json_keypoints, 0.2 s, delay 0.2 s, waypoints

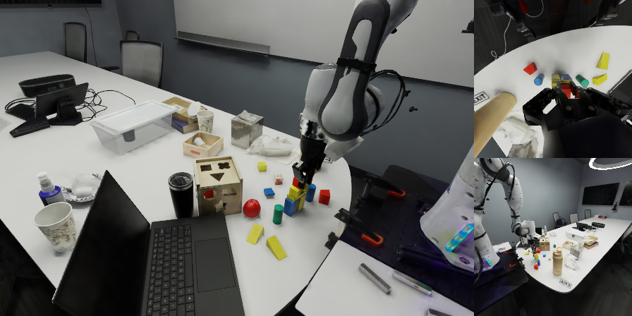R 359 -19 127, 0 1 -100, 13 99 1, 29. Camera 120 598 609, 54 -65 -54, -76 -65 2
{"arm": {"points": [358.8, -20.2, 247.5, 356.3, -43.5, 127.2, 362.5, 5.6, 127.8]}}

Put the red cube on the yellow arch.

{"arm": {"points": [358.7, -22.0, 245.5, 352.2, -74.4, 125.4, 366.0, 31.0, 125.6]}}
